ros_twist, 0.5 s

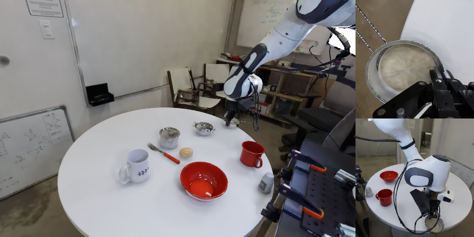R 550 -363 21, 0 -4 -100, 6 100 -4, 3. Camera 231 523 510, 55 -70 -47, -77 -64 6

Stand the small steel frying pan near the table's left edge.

twist: {linear: {x: 0.021, y: 0.177, z: 0.127}, angular: {x: -0.01, y: 0.01, z: 0.21}}
gripper: {position: 0.000}
